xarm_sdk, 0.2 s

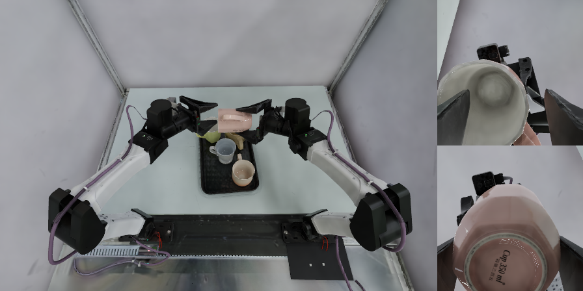R 316 -44 282, 49 82 -29, -51 0 -86, 78. L 334 48 302, 68 -69 -24, 31 -3 95, 62. Camera -119 12 854, 51 2 -86, 1 -100 -2
right.set_servo_cartesian([316.5, -44.5, 282.4, -108.4, 24.7, -38.8])
right.set_gripper_position(765)
left.set_servo_cartesian([333.7, 47.8, 302.5, 104.4, 10.9, 47.4])
left.set_gripper_position(608)

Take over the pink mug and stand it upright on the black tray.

right.set_servo_cartesian([316.6, -44.5, 278.7, -109.3, 25.1, -39.3])
right.set_gripper_position(363)
left.set_servo_cartesian([338.8, 25.8, 315.3, 102.7, 11.1, 47.7])
left.set_gripper_position(610)
